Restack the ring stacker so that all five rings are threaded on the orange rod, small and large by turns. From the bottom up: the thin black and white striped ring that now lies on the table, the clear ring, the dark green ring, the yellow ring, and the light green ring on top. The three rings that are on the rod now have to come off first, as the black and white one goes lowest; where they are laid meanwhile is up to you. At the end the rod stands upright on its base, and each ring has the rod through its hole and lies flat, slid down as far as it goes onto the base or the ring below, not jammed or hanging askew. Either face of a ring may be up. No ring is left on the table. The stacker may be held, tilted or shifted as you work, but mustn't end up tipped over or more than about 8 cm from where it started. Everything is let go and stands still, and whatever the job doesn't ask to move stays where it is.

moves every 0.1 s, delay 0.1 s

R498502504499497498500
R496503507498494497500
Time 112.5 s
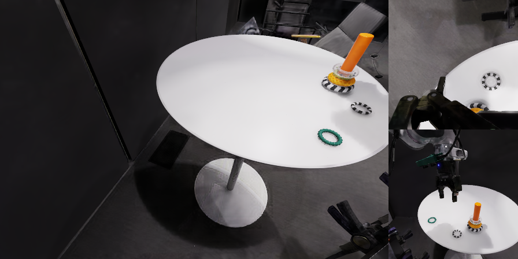C546 R649528358532594492411527464088e645429249

R492506514496488494500
R489507522494482491500
R487509529493478489500
R485510533491476488500
R485511534491476487500
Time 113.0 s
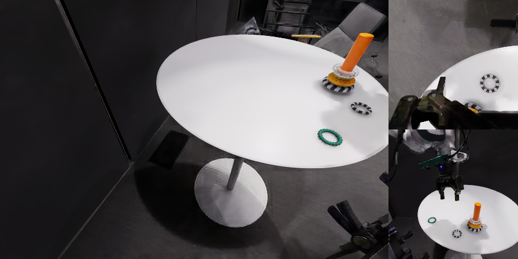C546 R645531362540591493420531448088e643430255

R486510534490476487500
R487510533490476486500
R488510532490476486500
R488510531490476486500
R488511530490477486500
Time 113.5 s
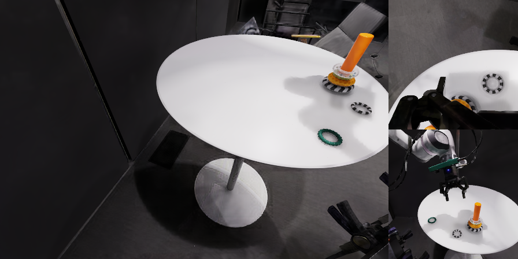C546 R639537372555584499446535424088e637433267

R488512529490477486500
R488512529490477486500
R488514528490476486500
R488515528490476486500
R488517528490476486500
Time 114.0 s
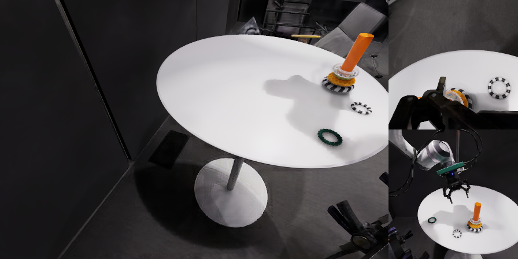C546 R634543381567574509477532408088e631437276

R487518529491476487500
R487520529491476487500
R486521530491476488500
R486522529491475488500
R485522529491475488500
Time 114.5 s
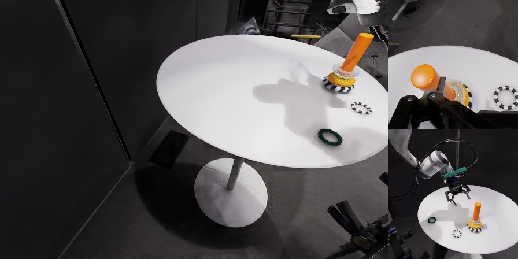C546 R630551388574564522510522403088e627442284

R486521528492476489500
R486519526492478490500
R488515523494482492500
R490511520495485493500
R491509518496487494500
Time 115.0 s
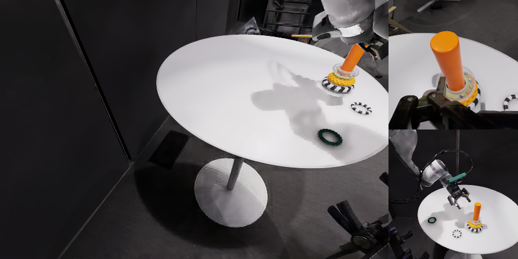C546 R626559395574557536537510408088e623446289

R492507516496489495500
R493506515497490496500
R493505515497491496500
R493505514497491496500
R493505514497491496500
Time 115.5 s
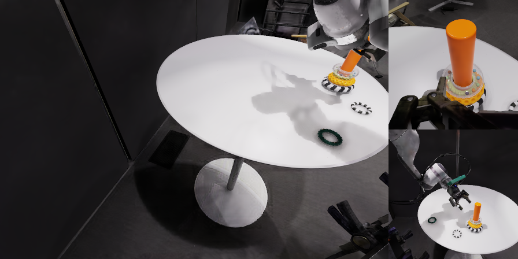C546 R625563398573554542548503412088e622448291

R494504513498493497500
R495502511499495498500
R496501510499496499500
R497499509
R497499508
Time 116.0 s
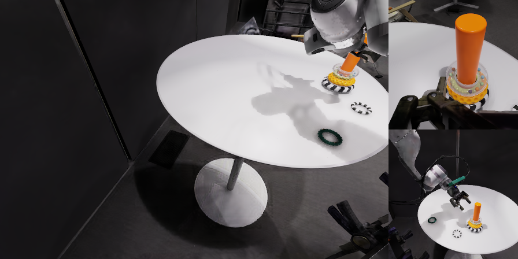C546 R624564399572553545553500415088e621449292

R497498508
R498498508
R499499507
R500500505
R500501503
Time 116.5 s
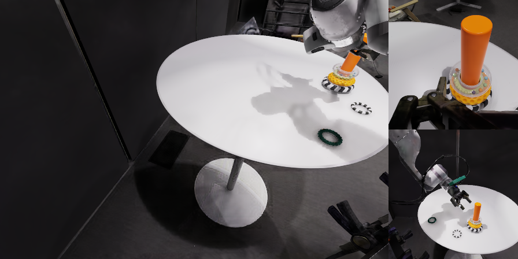C546 R623564401571553546554500416088e621449292

hold
hold
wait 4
R504507503
R508515506
R514528511
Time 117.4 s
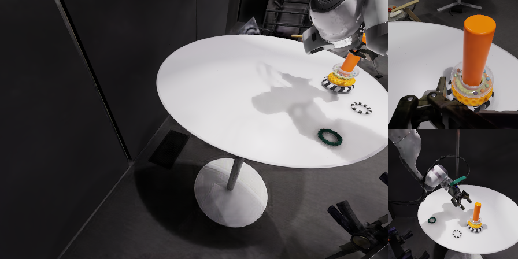C546 R623565402571553546555499416088e621450293

R518536515
R516534514
R514530513502502502500
R511525512503502502500
R509519511503502502500
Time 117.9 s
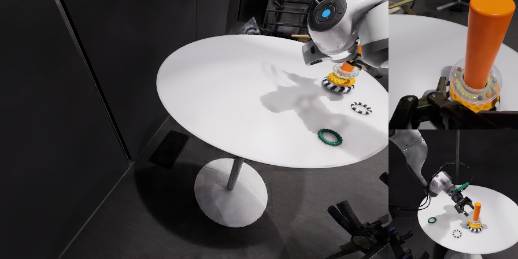C546 R629575405571553546556497417088e620456299

R509516509502502502500
R509514508502502502500
R509513507502502502500
R509511507502502502500
R509510506502501502500
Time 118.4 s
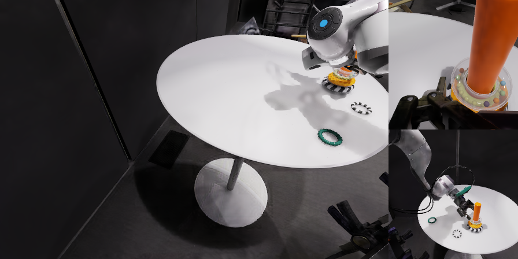C546 R633580408572552546555498417088e620460302

R507509505502501502500
R507508504502501502500
R507507504502502503500
R507506504502502503500
R507506504502502503500
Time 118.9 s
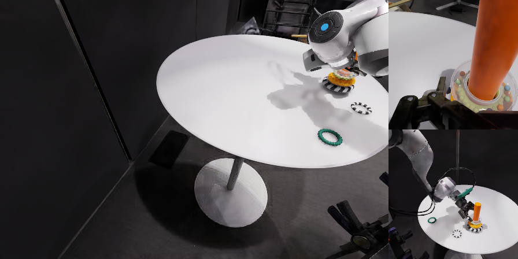C546 R635582410572552546555497417088e620461304

R505505503502502502500
R503505501502501502500
R501504501502501502500
R501504500502501502500
R501504500502502502500
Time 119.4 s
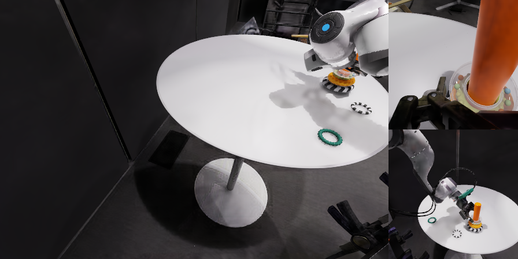C546 R636582411572552546555498417088e621462305

R501504500502502502500
R501503500502501502500
R500502500
R500501500500500501460
R499500499500500501460
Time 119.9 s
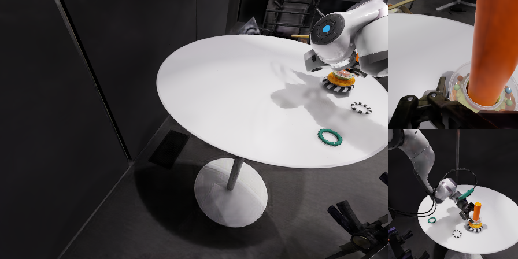C546 R637583411572552546554500416087e621462305

R498500499500500501460
R498500498500500500460
R499500498500500500460
R499500498500500500460
R499500498
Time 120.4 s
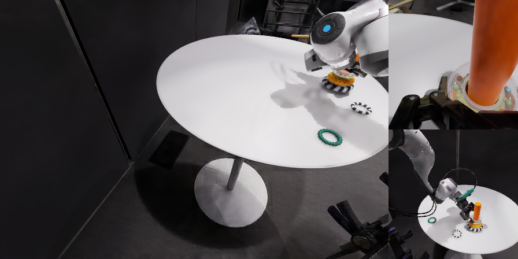C546 R637583411571553546554501416085e621462305

R499500498
R499500498
R500500498
R500500498
R501500498
R501500498
R501500498
R501500498
R501500498
R501500498
R501500498
R501500498
R501500498
R501500498
R501500498
R501500498
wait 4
R502495498
R504490496
R504480496
R502470497
R501457500
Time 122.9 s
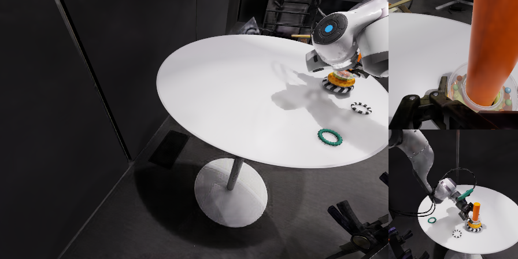C546 R637583409571553546554500416085e622460304

R500447501
R500438501
R500432500
R500429500
R500428500
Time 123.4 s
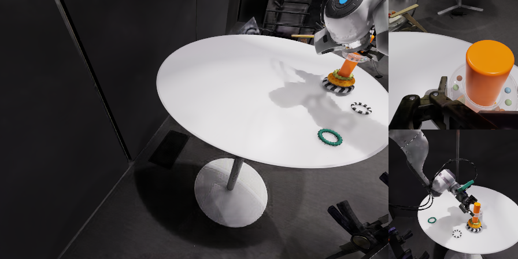C546 R637566410571552547554502416085e624452297

R494430499
R489432498
R475451495497500500490
R464469494
R456484494
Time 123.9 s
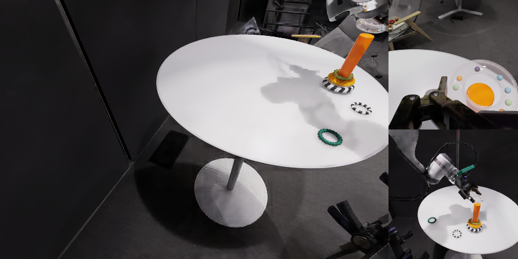C546 R633544409571552547554503416085e627444288

R453498496
R452506499
R453512502
R467510506
R472518508
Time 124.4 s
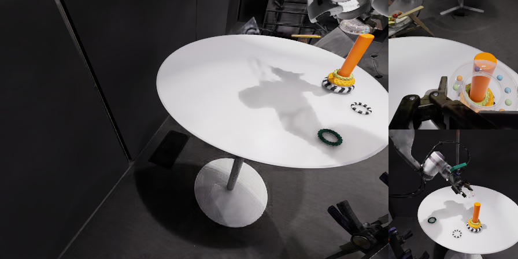C546 R616545404570553547555500417085e623445287

R475525509
R473533509
R478525509
R480528509
R482531510
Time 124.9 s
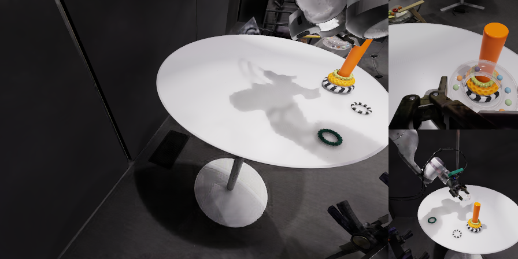C546 R609556403570553547555500417085e618450292

R482536510
R485528511
R484530512
R483533513
R481538513
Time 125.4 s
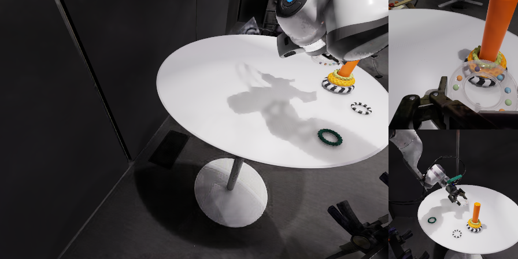C546 R605569401571554545554499416085e613457297

R483529514
R484531515
R485532516
R485532516
R486529517503499500490
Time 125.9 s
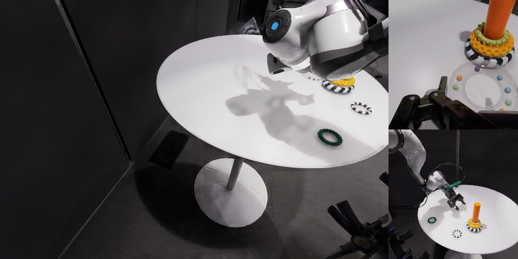C546 R602582400572554544553498415085e609465301

R487525518503498500490
R489520518503498500490
R490517518503498500490
R490514518503498500490
R490511518503498500490
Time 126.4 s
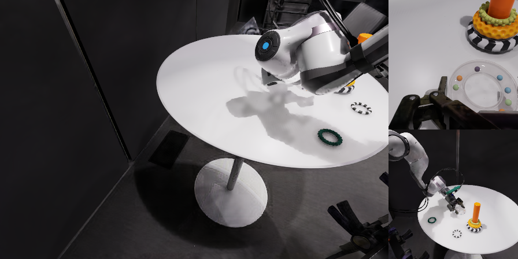C546 R601592400572554543552498415085e606471304

R491508518503497500490
R491507518503497500490
R492507518502497500490
R492508517502498500490
R492507517502498500490
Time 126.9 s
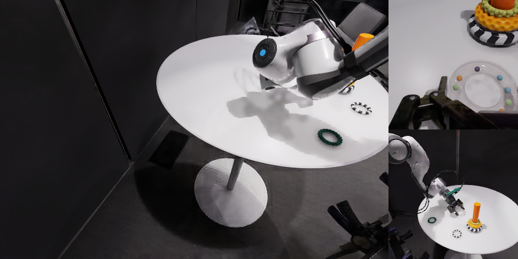C546 R601596400573554543552498415085e606474306

R492504517503498500490
R492502517503497501490
R492500517503497501490
R492499517503497500490
R493498516503498500490
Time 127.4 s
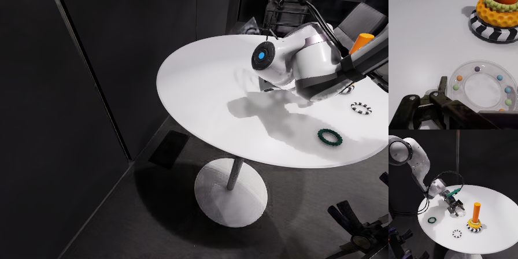C546 R600597401572554543552498415085e605476306

R494499514
R496500510
R498501506
R499501502
hold
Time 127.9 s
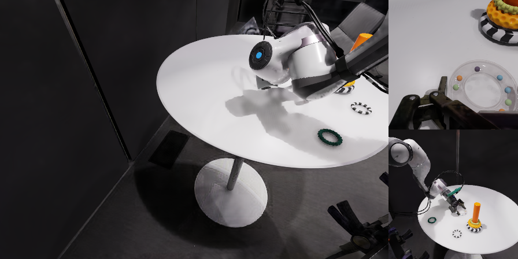C546 R599597404572553546554501416085e604478306

hold
hold
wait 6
R501499499499500500514
R501499499
hold
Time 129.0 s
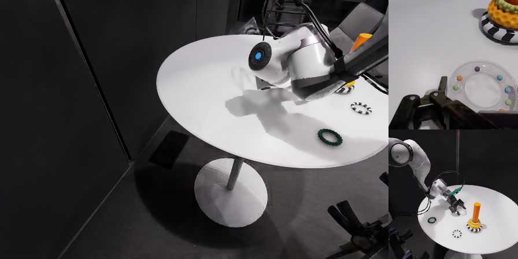C546 R598597405572553546554501416086e604478306

hold
hold
hold
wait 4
R501500498
R501500498
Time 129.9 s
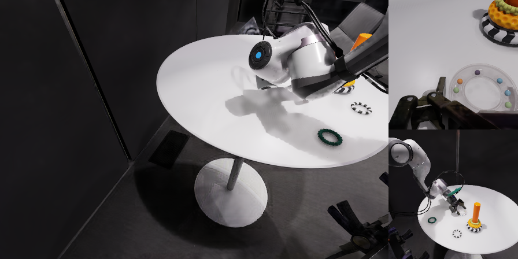C546 R599597405572553546554500416088e604478306

R500501498
R500501498
R500501498
R500500498
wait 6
R496492498
R493482496
R499470494
R508461492
R525463492
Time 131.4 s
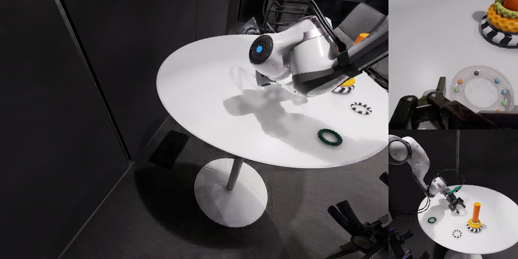C546 R597593404571554546554501416088e605474305

R538469492
R548475494
R538484497
R538485500
R538485502501497499500
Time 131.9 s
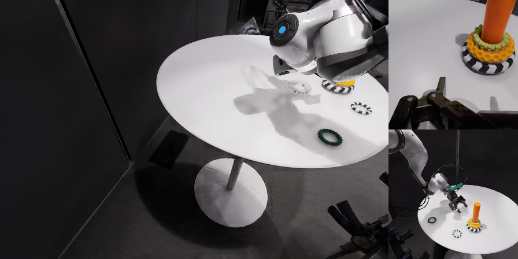C546 R610583402572554543551500414088e611464302

R540484503501496499500
R533486503502496499500
R529490506502497499500
R524494508502497499500
R521497511502497499500
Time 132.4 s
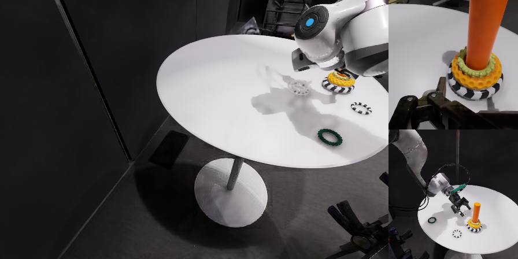C546 R622580401572554543552500415088e617458300

R519498512502497499500
R516498512502497499500
R512499512502497499493
R510499512502497498493
R509499512502497498495
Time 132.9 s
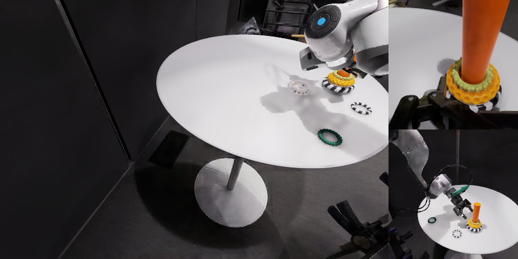C546 R629580403572555543552500415084e619458300

R509500513502498498500
R509502513502498499500
R507502513502497499500
R504502512502497499500
R503502511502497498500
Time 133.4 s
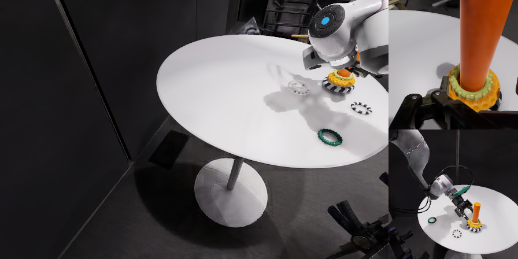C546 R631580404572555543552500415082e620458301

R501502510502497498500
R501502510502497498500
R501502510502498498500
R501502509
R500502507
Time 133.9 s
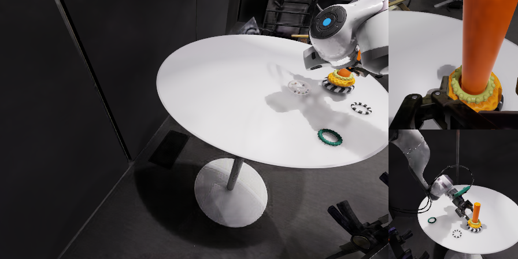C546 R632580405571554545554499416082e620458301

R498501507
R497501505
R497500503
R499500501
hold
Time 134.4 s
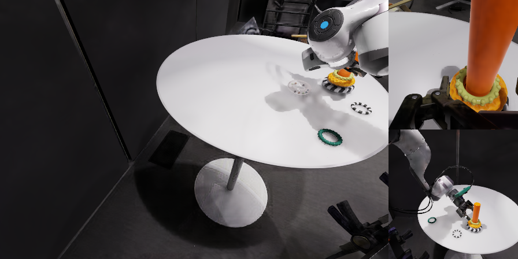C546 R632581407571553546554500416082e619459302

hold
R501499499
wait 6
R503504501
R505509503
R505510503
R506512505
R506512506
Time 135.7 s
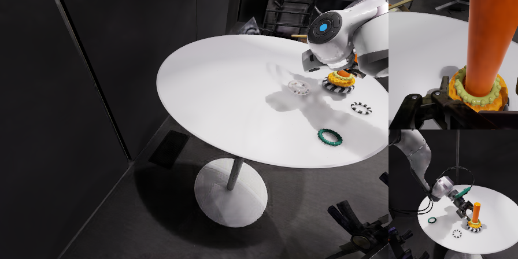C546 R633582407572552546554500416082e619460302

R506511507
R506510508
R507510508
R507509508
R507508507
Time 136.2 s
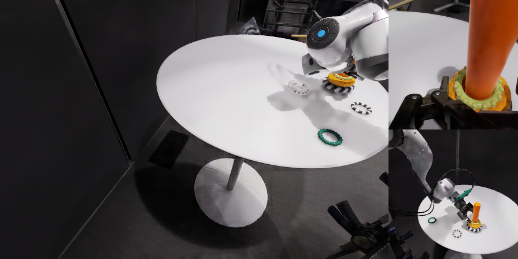C546 R635584408573551545553500415082e618462304

R505507506
R502506505
R501505504
R500505504
R500505504
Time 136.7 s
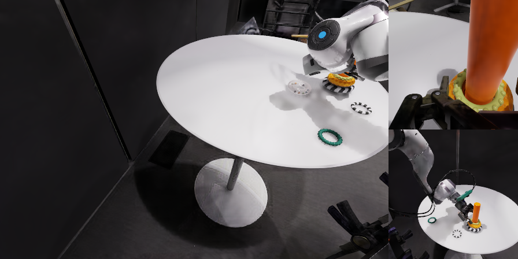C546 R636585409573551545553500415082e619463305

R501504503
R501503502499499501462
R500501501499499501462
R499500500499499500464
R499500499499500500474
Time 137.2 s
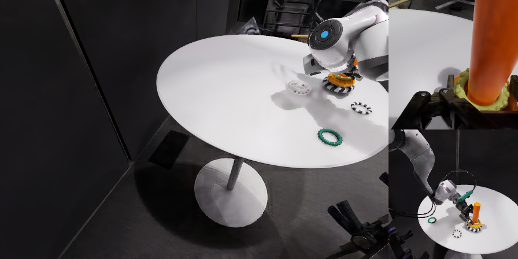C546 R637586410571553546554501416067e620463305

R499499499499500500479
R499499499499500500479
R499500499499500500479
hold
hold
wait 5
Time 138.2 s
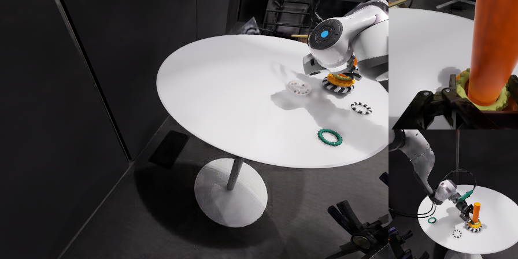C546 R636586410571553546554500416065e620463305

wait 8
R500494496
R501489493
R501479492
R501469492
R501456492
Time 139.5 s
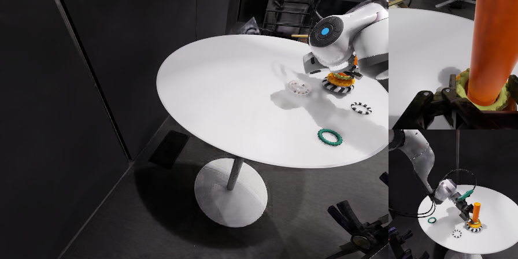C546 R636585410571554546554500416065e620462304

R501447492
R501438492
R502433491
R502430491
R502429491
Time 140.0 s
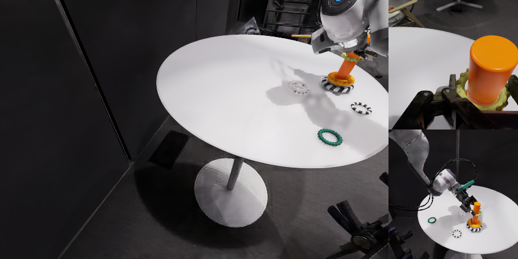C546 R635566411571554546554500416065e623453297

R500430489
R498432486
R488451476
R480470466
R474485459
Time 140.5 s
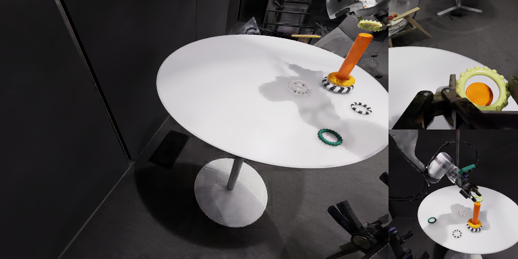C546 R632543409570554546554501416065e627444287

R471500457
R472508458
R474513459502501499490
R483510469503502499490
R486515473504502499490
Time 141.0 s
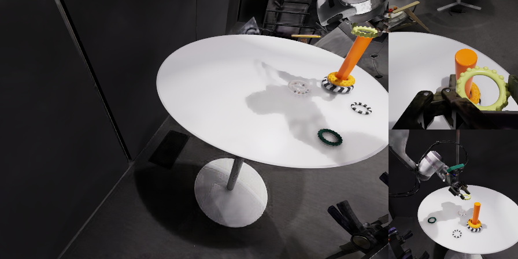C546 R620545396570555546556498417065e625441281

R488520476504502499490
R486528475504502500490
R489523481504502499490
R489528484504502499490
R490532487504502499490
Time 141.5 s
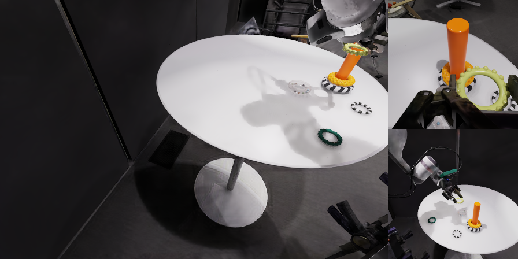C546 R614554387570555545556498417065e622442282

R489538487504502499490
R491531490504502498490
R490532491504501498490
R489534492505501498490
R487537492505500499490
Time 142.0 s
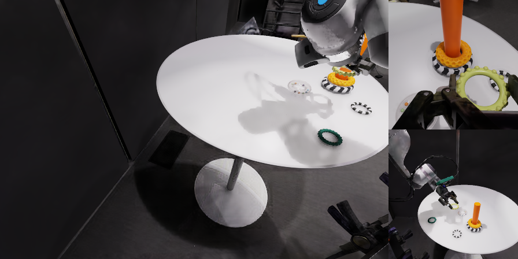C546 R610568381571556544554497416065e617446286

R489529496505500499490
R489531498505500498490
R489533501506499499490
R488535501506499499490
R489532502506499499490
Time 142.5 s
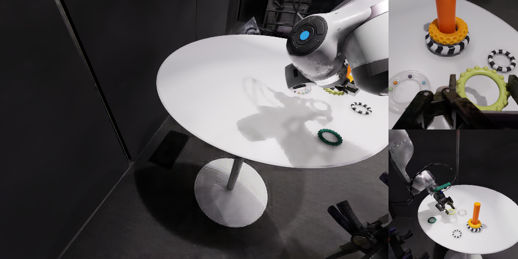C546 R607581376571556543553496415065e612452290

R491529505506499499490
R493524508506499499490
R495520510505498499490
R496516511505498499490
R496513511506498500490
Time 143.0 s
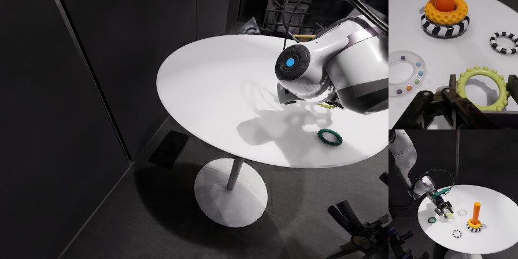C546 R605591374572555542553496415065e608458294

R496510510506498500490
R496510510506498500490
R496510509505498500490
R496511510505498500490
R496509510505498500490
